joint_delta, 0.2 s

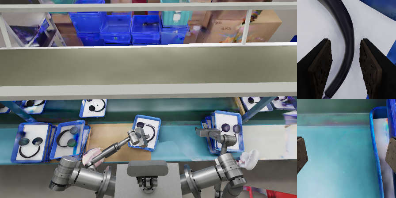R joints 84 -104 -59 -132 25 94 -6, 372 -433 180, 55 4 -83, 1 -100 -4, 78. L joints 64 115 -51 -93 -17 85 11, 332 5 44, 10 -37 -92, -96 -27 0, 26. Camera -103 -1 1375, 54 -1 -84, -2 -100 0

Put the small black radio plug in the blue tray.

L472505481451490577478501
